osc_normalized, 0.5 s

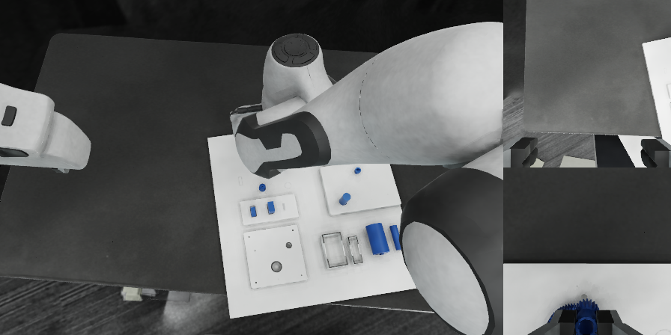R 511 -10 57, 1 0 -100, 18 -98 0, 15. L 329 344 325, 1 1 -100, -3 -100 -1, 78. Camera 150 41 807, 35 1 -94, 3 -100 0

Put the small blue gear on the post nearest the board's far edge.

[-0.004, 0.008, -0.045, 0.000, 0.000, 0.000, 1.00, 0.000, 0.000, 0.000, 0.000, 0.000, 0.000, -1.00]
